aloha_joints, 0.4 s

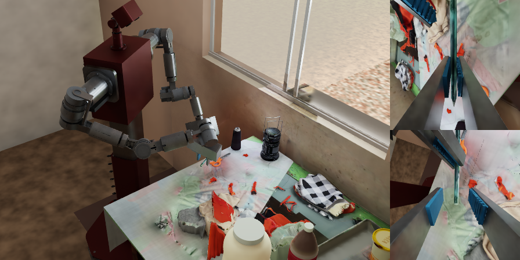R joints 157 -103 55 39 -128 95 -43, 398 -50 139, -14 39 -91, 97 -14 -21, 40. L joints -101 -103 152 -103 8 87 42, 402 18 117, 42 -39 -82, -85 14 -50, 8. Camera 881 -1473 1324, -28 77 -56, 94 34 0
[-1.765, -1.796, 2.655, -1.805, 0.137, 1.526, 0.741, 0.10, 2.734, -1.805, 0.962, 0.672, -2.241, 1.662, -0.755, 0.54]

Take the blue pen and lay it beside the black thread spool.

[-1.765, -1.796, 2.655, -1.805, 0.137, 1.526, 0.741, 0.04, 2.762, -1.787, 0.975, 0.700, -2.225, 1.708, -0.738, 0.55]
